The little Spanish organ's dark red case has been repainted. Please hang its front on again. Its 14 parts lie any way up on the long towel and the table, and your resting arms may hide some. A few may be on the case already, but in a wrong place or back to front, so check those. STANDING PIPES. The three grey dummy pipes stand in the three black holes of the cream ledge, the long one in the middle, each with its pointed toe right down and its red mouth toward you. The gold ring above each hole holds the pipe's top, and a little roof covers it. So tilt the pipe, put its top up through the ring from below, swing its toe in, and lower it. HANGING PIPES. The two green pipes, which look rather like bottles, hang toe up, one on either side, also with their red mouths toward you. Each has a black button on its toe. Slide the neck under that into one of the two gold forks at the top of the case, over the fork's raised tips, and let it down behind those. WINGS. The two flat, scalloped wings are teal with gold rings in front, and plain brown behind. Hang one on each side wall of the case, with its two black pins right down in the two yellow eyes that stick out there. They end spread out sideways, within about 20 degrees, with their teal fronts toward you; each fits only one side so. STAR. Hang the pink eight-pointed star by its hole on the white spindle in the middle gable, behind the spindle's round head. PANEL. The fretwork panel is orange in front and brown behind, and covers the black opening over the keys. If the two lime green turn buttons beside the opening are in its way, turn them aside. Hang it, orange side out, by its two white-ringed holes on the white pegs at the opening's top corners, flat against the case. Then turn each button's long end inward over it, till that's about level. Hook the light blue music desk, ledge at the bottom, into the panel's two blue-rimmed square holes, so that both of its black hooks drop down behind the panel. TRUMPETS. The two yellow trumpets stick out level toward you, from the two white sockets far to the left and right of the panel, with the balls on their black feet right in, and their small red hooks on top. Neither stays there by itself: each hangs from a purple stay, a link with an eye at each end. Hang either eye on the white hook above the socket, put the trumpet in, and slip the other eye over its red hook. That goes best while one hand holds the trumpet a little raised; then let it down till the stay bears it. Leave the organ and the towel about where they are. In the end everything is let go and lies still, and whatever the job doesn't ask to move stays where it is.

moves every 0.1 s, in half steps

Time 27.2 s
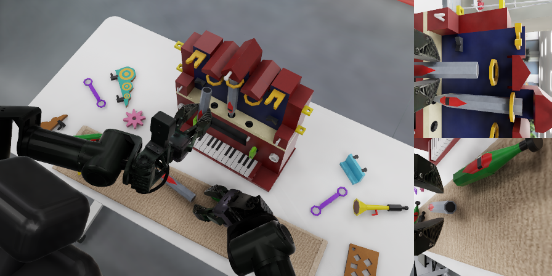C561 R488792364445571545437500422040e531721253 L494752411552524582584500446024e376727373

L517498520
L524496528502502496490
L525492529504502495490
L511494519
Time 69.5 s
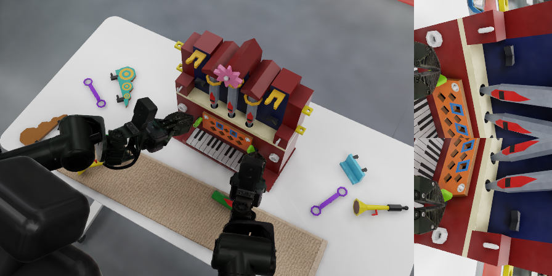C561 R526777390523543587597501474000e498745250 L486776417571542557563499423000e359740353

R479494512 L519498489
R479496512 L519500486
R479502512 L519506486
R479506512 L519512486
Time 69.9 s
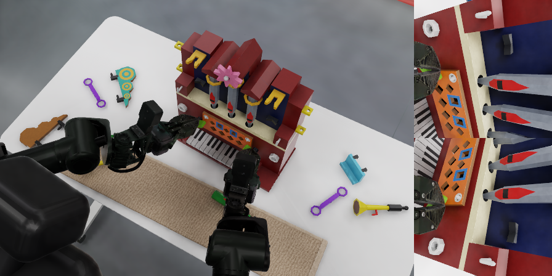C561 R523777393523542588597501474000e497746252 L489776415571541557563499423000e362741353

R483512510 L517516490
R486516511 L515518491
R491512505 L508514493
R497504502 L504506495
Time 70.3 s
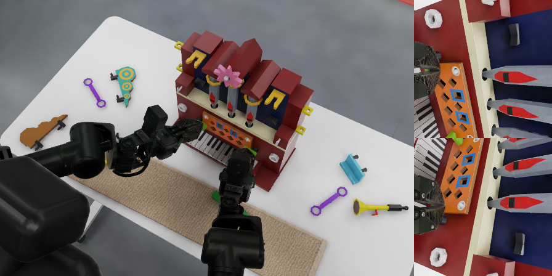C561 R520779394523542588597501474000e495747253 L492778413571541557563499423000e364742352

hold
hold
R498490489 L493494492
R496480479 L483484484
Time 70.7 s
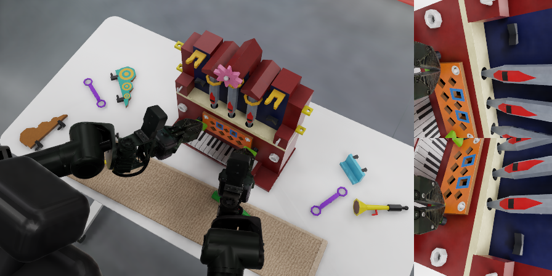C561 R520778393523543588597501475000e495747252 L491777412571541557563500422000e363742351

R493472458 L466476471
R491468442 L455472464
R546490441497520502521 L424498495489480505514
R606510447493540504521 L400524528476460507514
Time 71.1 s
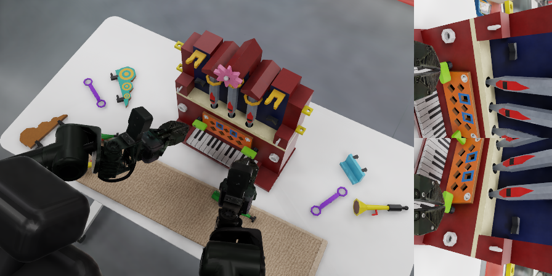C561 R525775383530544584594501466007e494746245 L479775410564546562571497429005e356741349

R632516452493548504539 L393534547472452508527
R632516452494548506529 L396532552474452507520
R633518454492548507540 L402532562475452508529
R636516457492550507532 L407534571475450508521e543520478
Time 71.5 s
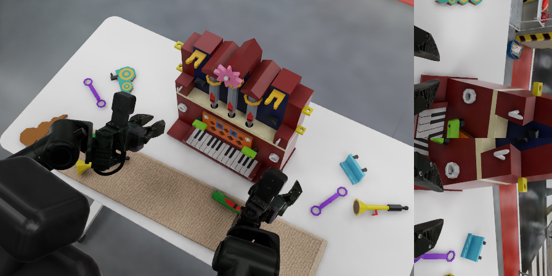C561 R548779374552550569579501439043e489748250 L460781419541560569589491455030e356744344

R633522484494546506536 L416532586474450507530e561516496
R631530512497542507523e538492589 L423530593473450505521
R624536542498538504519e556478607 L432524607476452507523
R619538561497532502510 L443524610478454506514
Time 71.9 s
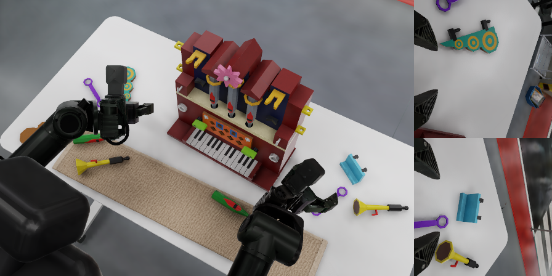C561 R577788376570555546554501416080e495746270 L442789440509576564600493494063e371744348

R593536565496526505509 L452522613477456505513
R579528557498522504506 L457520615477458505508
R560518541498516501505e544450576 L467514604482464504507e565432592
R544512530498512501500e542454554 L472510589486470504505e556424585
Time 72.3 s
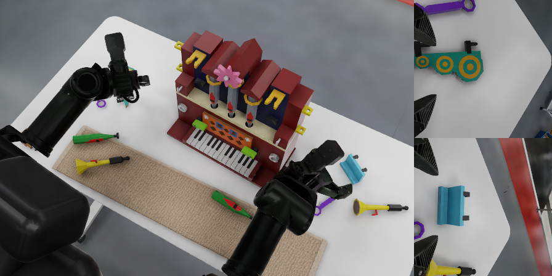C561 R591794385574557534541501409087e502738289 L434795460491585552597497522074e386734363

R527502514 L478508565489478505505
R510496505 L489504547492484502500
L498500524497492502500
L498496508
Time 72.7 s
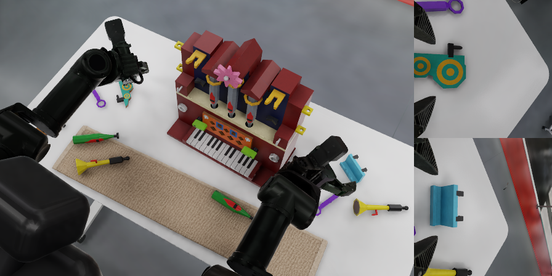C561 R593794387575557533540500408088e504735293 L432796468484587547595500532077e392725372

hold
hold
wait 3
R513510506 L500514507
R526522512 L499528514
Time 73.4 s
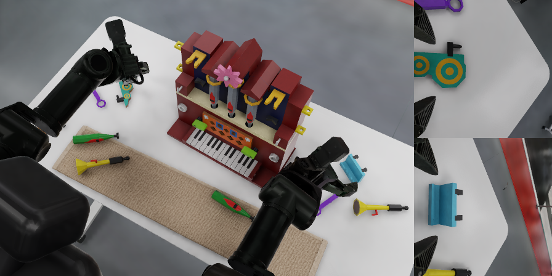C561 R596796387575557533540500408088e505733294 L432798469484587547595500531077e393723372

R530524515 L497534518
R529522517 L496532521
R521514515 L495522515
R512508509 L496510509
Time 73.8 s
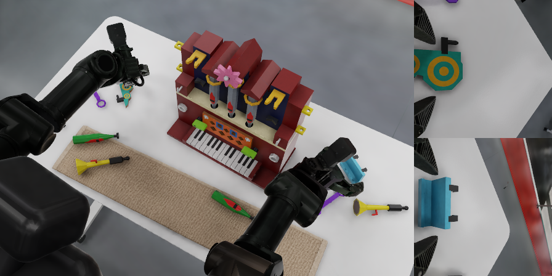C561 R601800389575557533540500408088e508726302 L431804472484587547595501531077e397718375

R504500507501500502472e511484510 L500502507502502499471
R499500503500500500472 L500498504500502500471
R503496501499498498476 L498500501500500500476
R501498502500500500488 L497502499500500500489
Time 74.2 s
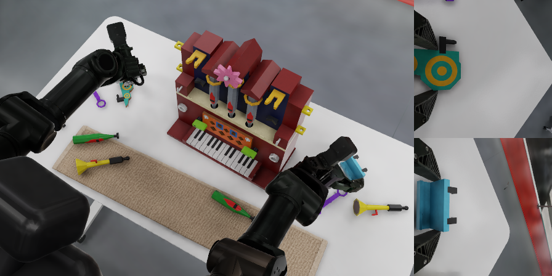C561 R601800390575558533540500408072e509724303 L431804473484587547595500531060e398717376

R500500500500500500489 L499502498500500500489
R501500502500500500489 L497502499500500500489
R499500503500500500489
hold
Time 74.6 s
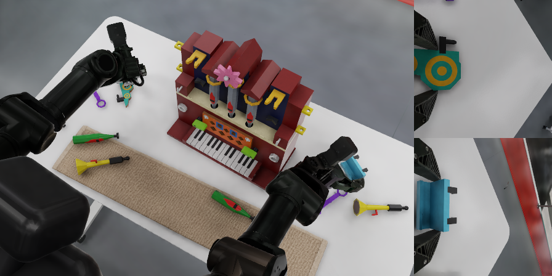C561 R601800390575558533540500408072e509724303 L431804473485587547595500531060e397718375

hold
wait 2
R500488500 L500488500
R501476497 L500476500
R497442495 L505440504503502501490
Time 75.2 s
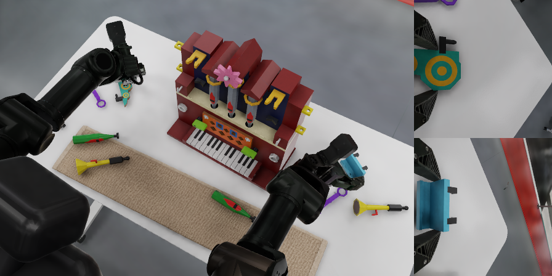C561 R600796390575558532540500408072e509727300 L430801472484587547595502530060e395720374

R492420491 L507410503504504500490
R451432474503494498490 L514412503525516503490
R414464451502488499490e486568384 L517432501541528510490
R386500431498486501490e476566372 L518460484546534519490e420564453
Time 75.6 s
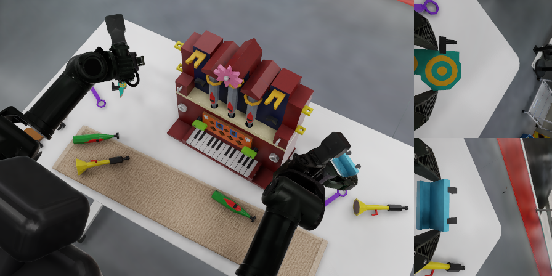C561 R591785385573558536543501410072e508736286 L432786473486578561598501521060e387728370

R382504429497486499490 L521460485548536518490e416546462
R375504433500486500490 L522458482549538519490
R377504432500486500490 L524460481548538518490
R373504437498484501490 L524460481548536518490
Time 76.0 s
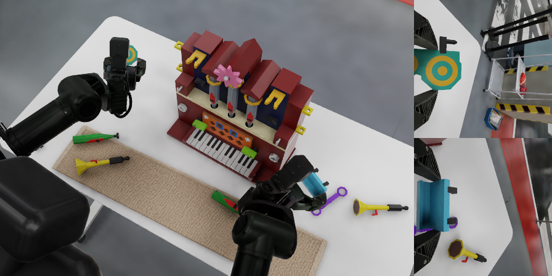C561 R568784372571557542551501414072e500745263 L435776471496550586599510498060e371735363

R370504443498484501490 L523462479546536519490
R365500463498482501490 L524462478546536519490
R362500476498478501490 L521460480546536519490
R361496503498476501490 L524464481545536520490
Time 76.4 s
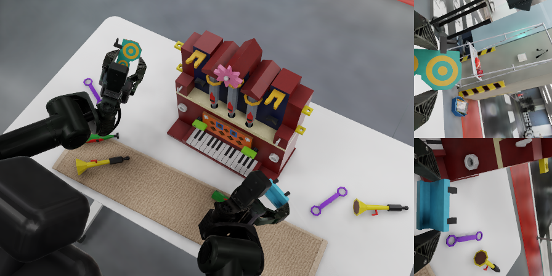C561 R542783365565558550561501421072e493747248 L439767469515518597594527480060e358735360

R363498520498476501490 L522464482544536522490
R375494557501474502490 L520468483543536528490
R390492581501474502490 L518470484540534532490
R422488611500476500490 L519468486537534534490
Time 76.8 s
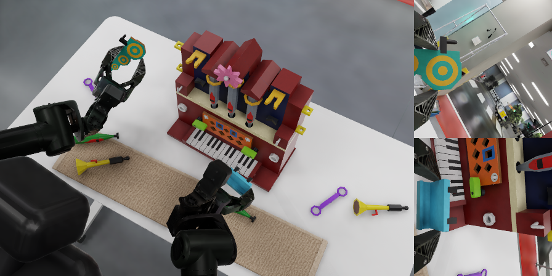C561 R517783374555558560574500432072e489748251 L443760465539494592580552470060e350731361

R441488627500478500490 L521464488536534536490
R461486617502482499490e525490602 L519466489534530540490
R467488600502484499490e527484587 L521470488533528543490e472464519
R481492572501488497490 L523468488533530543490e474462518
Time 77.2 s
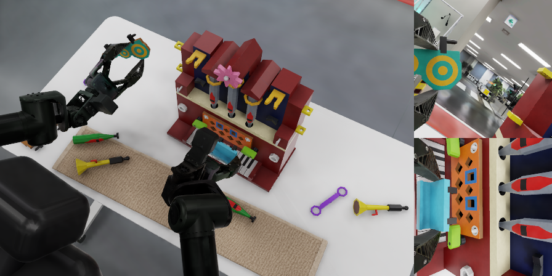C561 R507781397546559567583500444072e492747271 L447754461564488576549583472060e343723366

R484492554500492500490 L522468489530528542490
R491496527 L519466489531528544490
R495496510e525490510 L521464488531528544490
Re533488504 L521466488531528544490
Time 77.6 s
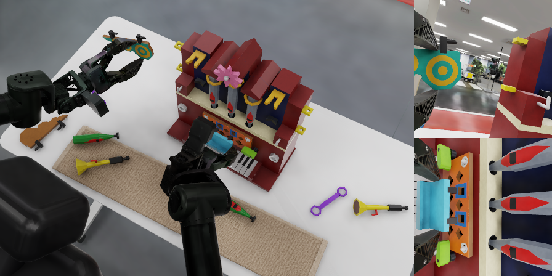C561 R505781402543559568584501446072e494745277 L451750459580498559513598485060e338714370

R504500500 L522464486531526544490
L522468486533524546490
L524468485533522546490
L524470485534518547490
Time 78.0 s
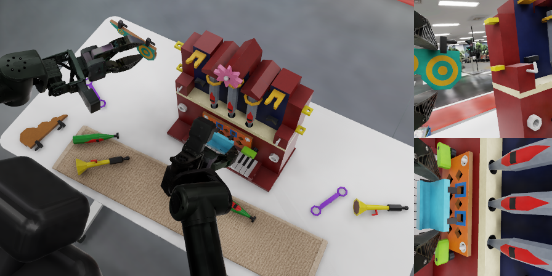C561 R505781403544559568584500446072e496745277 L454747456587517547477597508060e335705374

Re525490503 L524470485534514547490
Re528488504 L524474485535510546490
R503500501 L526476484536506548490
L526480482535504546490
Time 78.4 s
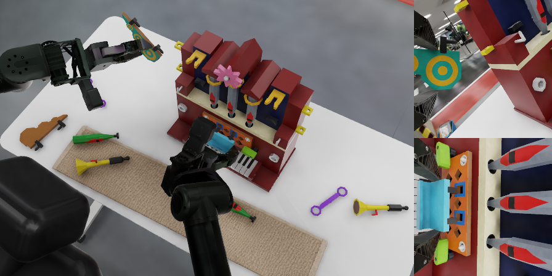C561 R506780403544558568584500446072e499743277 L457745454579536550445577532060e335700376

L528478481535504546490
L526482482535502546490
Re523490503 L530480480535502546490
Re524490504 L530482480535502549490
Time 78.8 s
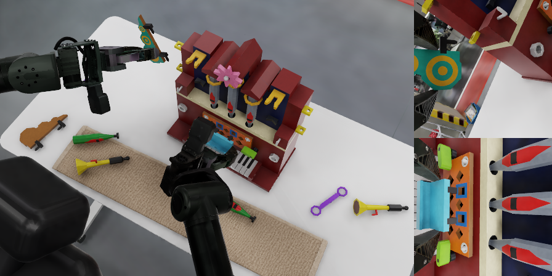C561 R505781402544559568584500446072e500743277 L459744452562549561422542546060e340698379

R504500500 L530480480536504548490
R500500500 L529480482531504540490
L526484484525504534490
L519486489520502525490
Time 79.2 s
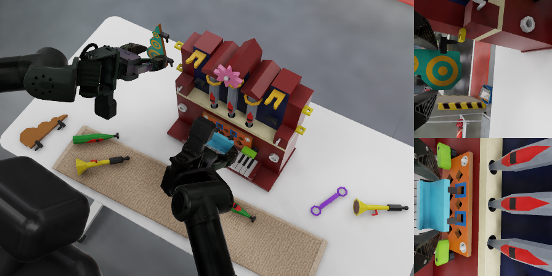C561 R505781403544559568584500446072e502742278 L463742449548552571415508552060e348698384

L516488492516502518490e529506508
Re514492503 L511492495508502509490e516508504
Re513494502 L508494498
L501496502
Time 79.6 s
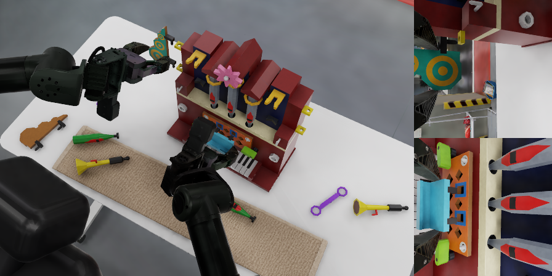C561 R505781403544559568584500446072e503741278 L464741448546551573415501553060e351699385

hold
L503496501
L503496501
L503496501
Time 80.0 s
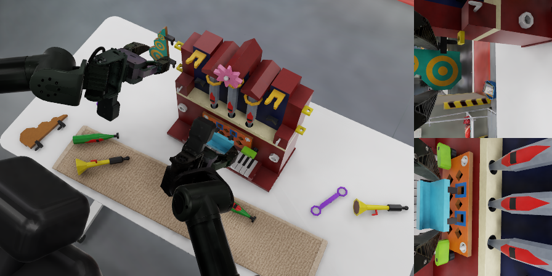C561 R505781403544559568584500446072e503741278 L465741448546551573415501553060e351699385

hold
hold
R502502508 L509498504
R505502516 L517500508
R503500517 L522502510501500497490
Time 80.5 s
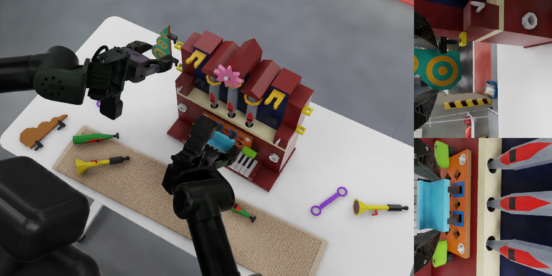C561 R506781404544559568584500446072e503741279 L467741449546551573415501553060e353699385

R504498514 L523504512
R503498510 L515504505
R503498510 L504502500
R501498506e513492506 L499508498
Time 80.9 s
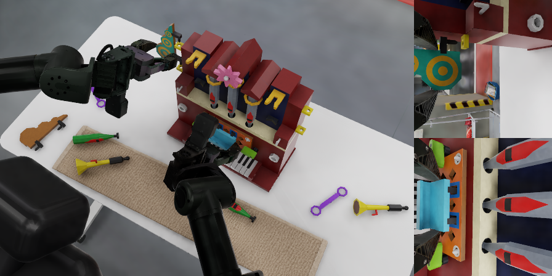C561 R507781406544559568584500446072e503740281 L469741450546550573415501553060e356700386

R500498504e515490505 L499516498
L499522498
L499524498
L500526496
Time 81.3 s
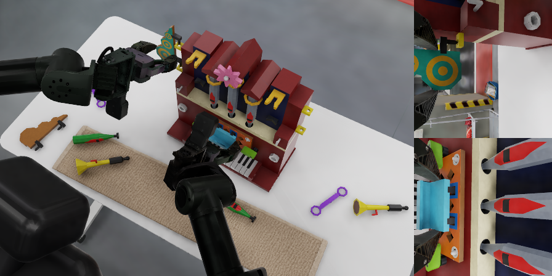C561 R507781406544559568584500446072e505739281 L469743451546550573415501553060e356701385

L500530496
L500528496
L497524495
L494522494
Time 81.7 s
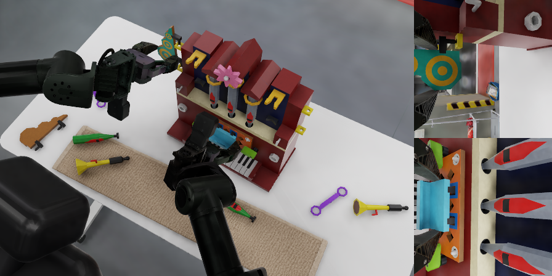C561 R507781406544559568584500446072e505739282 L470743451547548574415502553060e356701385

L494522494
L494522494
L496522493
L496522493
L494522494
L494522494
L494522494
L496522493
L496522493
L494522494
R507500508 L494514494498498504490
R512500516 L494506494499496505490
R508498514 L496498493499496505490
R503496505 L498486497500496504490
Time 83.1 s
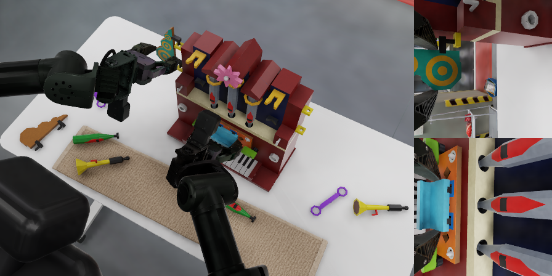C561 R508781408544559568584500446072e505739283 L469744450543550575414499550060e357701385

R501500502 L501488497
R501502502 L505494497
R501510502
R501518502e506498499
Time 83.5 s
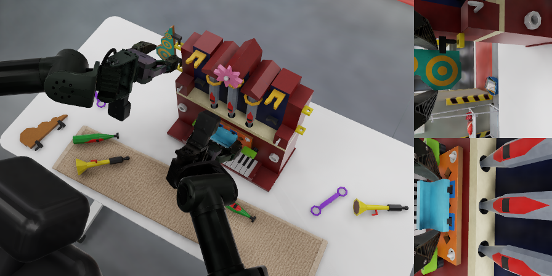C561 R508783408543559568584500446072e505739283 L469742450543550575413499550060e358701386

R502514499e507496500
R504504500
hold
hold
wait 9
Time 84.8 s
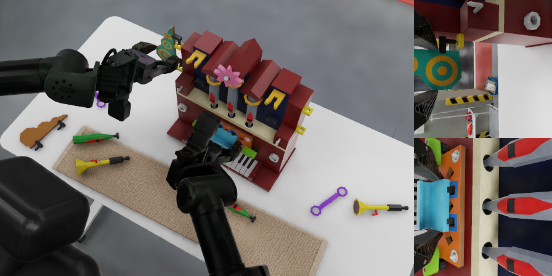C561 R508784408543559568584500446072e506738283 L469742450543550575413499550060e358701386

R502502499500500500514
R502502499500500500510
R502502499500500500508
hold
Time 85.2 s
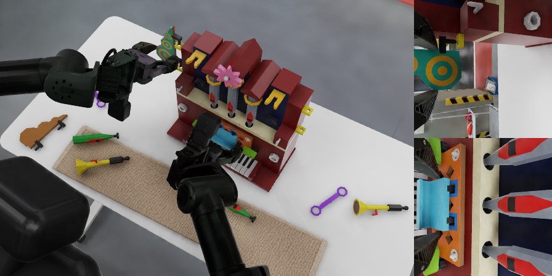C561 R508784408544559568584500446081e506738283 L469742450543550575413499550060e358701386

hold
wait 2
R493488488 L498502501
R485478476 L498506501
R478470467 L498510501
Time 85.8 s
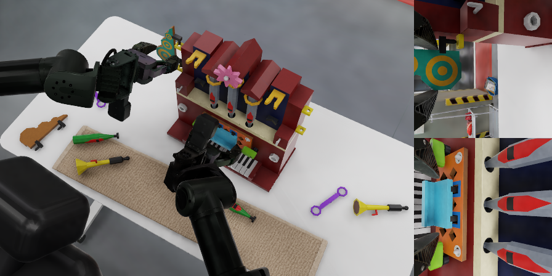C561 R506781405544559568584500446081e506739281 L469743450543550575413499550060e358701386

R475468463 L498516501
R483480480 L497524502
R494492494 L498528501
L497522499
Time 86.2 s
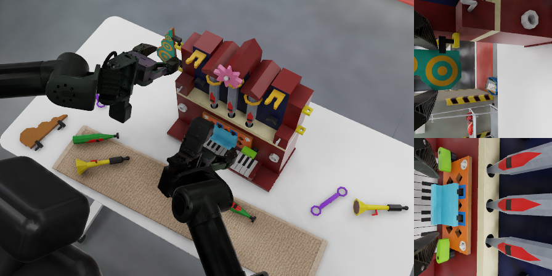C561 R504778401544559568584500446081e507739278 L469744451543549576413499550060e358702385

L496520498
L496518498
L496518498
L496518498
L496518498
L496518498
L496518498
L496518498
L496518498
L496518498
L496518498
L496518498
L494518494
L492516491
L493516492
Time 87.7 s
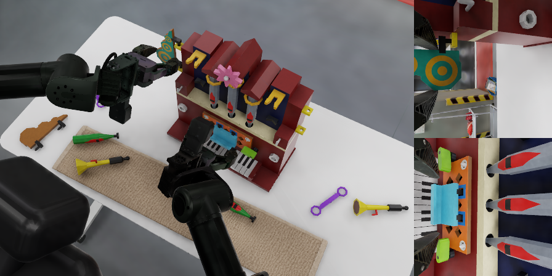C561 R504778401543559568584501446081e507739278 L469745450543549576413499550060e357702385

L496512493
L498512497
L499514498
L497514499
L497510499
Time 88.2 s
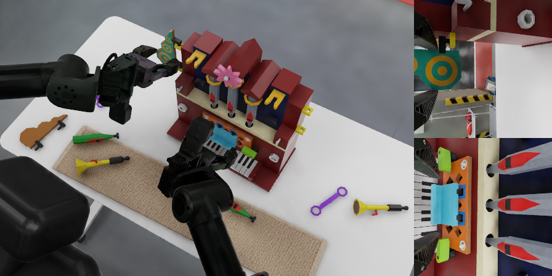C561 R504778401543559568584501446081e507739278 L469746450543550576413499550060e358702385

L497508499
L497508499
L497508499
L499506498
L499506498
L499506498
L499504498
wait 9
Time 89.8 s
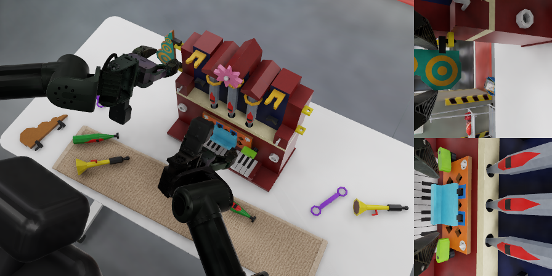C561 R504778401543559568584501446081e507739278 L469746450543550575413499550060e358702385

L499502498500500500514
L499502498500500500511
L500500500500500500508
L500494504
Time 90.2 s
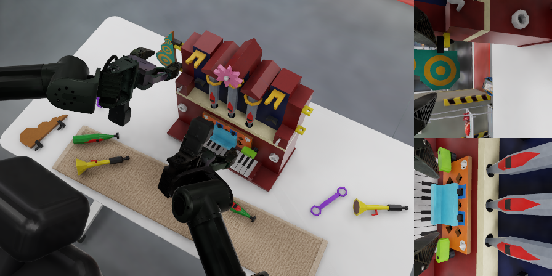C561 R504778401543559568584501446081e507739278 L469748450543551575413499550069e357703385

L500492504
L500494504
L502494503
R500502493501504506500 L493488488
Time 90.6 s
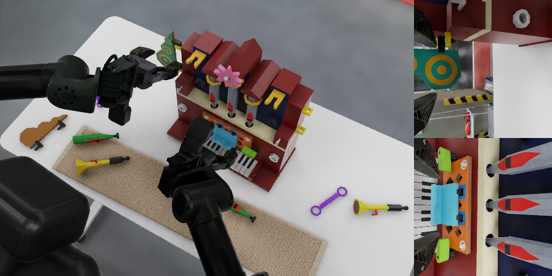C561 R504778401543559568584501446081e507740277 L468747450542550575413499550069e356702385

R502506487502510515500 L486478473
R504508479504516526495 L456492452494510506500
R504508476505518532495 L430512435489520513500
R505512466506526541490 L408540446486528523493
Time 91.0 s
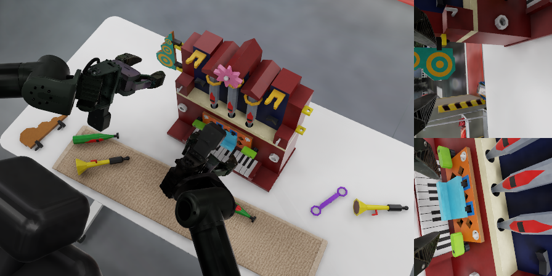C561 R505779397539565565575519437077e505742273 L458748440546557568419496559069e346697382

R509514457506532548492 L407560451483536527493
R508516455504534549489 L399566461484534528490
R510516454501536548492 L401568460483534529493
R506516456499536548488 L403568460482534528492
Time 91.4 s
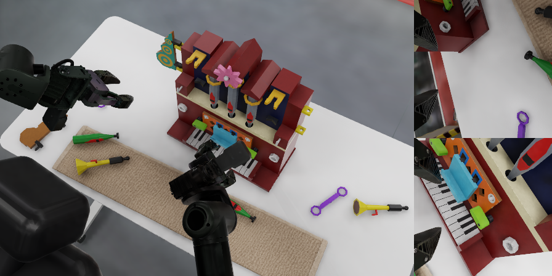C561 R506783388529576558547542422066e499745266 L439762429549574546439492579059e332689377

R507514458496538547491 L401568464483534527494
R507512458491540547488 L398570464483534529492
R507512461490540546491e484504500 L399570461483534529494
R508510463488540542489e497500507 L402568461482534528492
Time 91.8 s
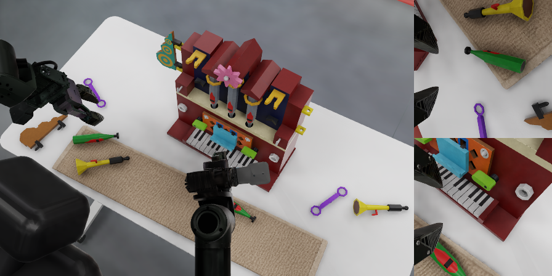C561 R507786378516588546507545411054e494747265 L420776421542588523464493593051e327686374

R509510462483538541492 L400572458483534529494
R509508464483538541493 L413562464485528525493
R510510466480540540500 L426554468485524521495
R512512462475538536500e655424516 L447540478490518515495
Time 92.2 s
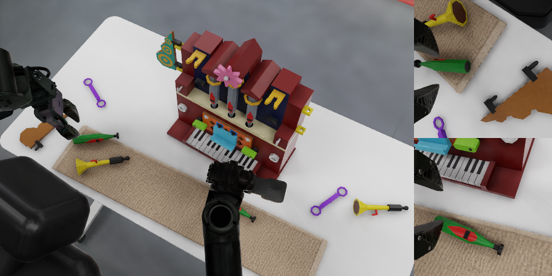C561 R506788371497595531469528409046e503743267 L403787414530595506485499599044e325686372

R519512458470536532500e629422524 L459530483493512511500
R521508466475530525500 L481516488496506505500
R514504477481526523500 L493506497
R507506481485520518495
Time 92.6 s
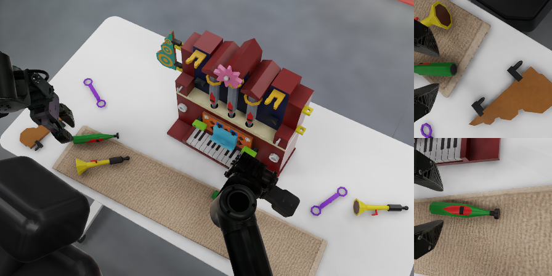C561 R509790364482597517447505415046e519733271 L400790413527596502488501599042e325686372

R511504487488514512495e524478509
R504502495494508506500
R507500500
hold
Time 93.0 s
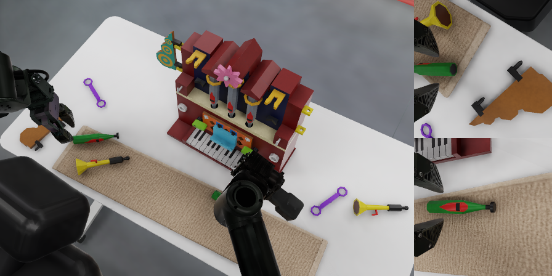C561 R509790362479597514442500418042e521731272 L400790413527596502488501599042e325686372

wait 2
R496520500502498499500
R489538502
R486548499
R485546502e506494506
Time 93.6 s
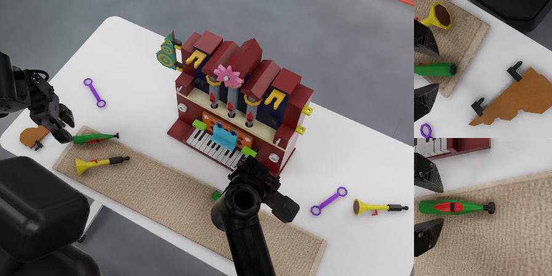C561 R508796363480597516443501418042e519733271 L400790413527596502488501599042e325686372

R489532502e516484507
R502516499
R504506502500500500470
R500504500500500500470
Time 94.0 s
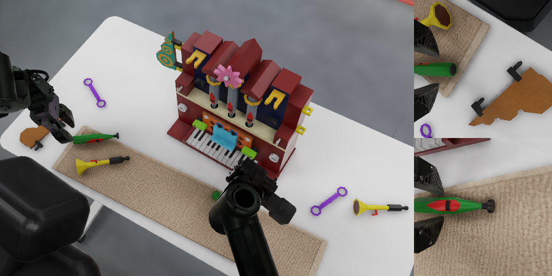C561 R507800363479597515443500418036e521731272 L400790412527596502488501599042e325686372

R500500500500500500477
R500500500500500500489
R500500500500500500489
R500500500500500500489
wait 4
R500488500 L497502499
R500476500 L497502499498500501500
